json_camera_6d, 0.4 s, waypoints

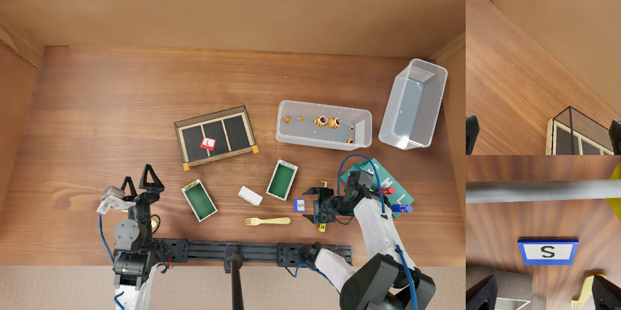R 250 169 805, -47 17 87, -1 98 -19, 64. L -277 59 688, -22 -90 38, 77 -40 -50, 94. Camera 862, 0 -20 -98
{"right": {"position": [0.250, 0.169, 0.805], "rotation": [0.883, 0.095, 0.459, -0.005, 0.981, -0.193], "gripper": 0.064}, "left": {"position": [-0.277, 0.059, 0.688], "rotation": [-0.602, -0.180, -0.778, 0.768, -0.397, -0.502], "gripper": 0.094}}

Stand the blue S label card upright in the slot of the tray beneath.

{"right": {"position": [0.250, 0.179, 0.827], "rotation": [0.887, 0.082, 0.454, 0.016, 0.978, -0.209], "gripper": 0.064}, "left": {"position": [-0.277, 0.059, 0.688], "rotation": [-0.602, -0.179, -0.778, 0.768, -0.396, -0.502], "gripper": 0.094}}
